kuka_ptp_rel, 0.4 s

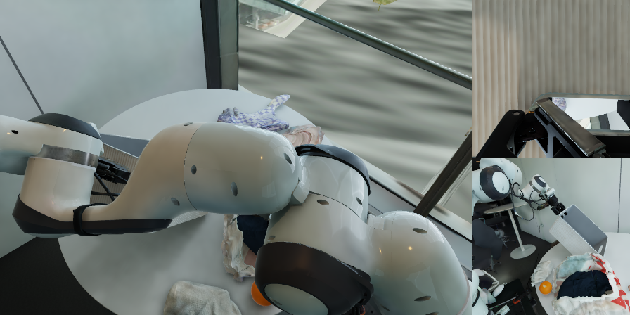R joints 35 32 3 -74 -36 101 103, 646 321 328, 29 -45 -84, 84 54 0, 71. Camera 60 336 969, 56 -33 -76, -51 -86 0

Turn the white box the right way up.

PTP_REL {A1 5.15, A2 3.76, A3 -0.46, A4 2.07, A5 -3.84, A6 -3.49, A7 5.08}
GRIP(87.6)
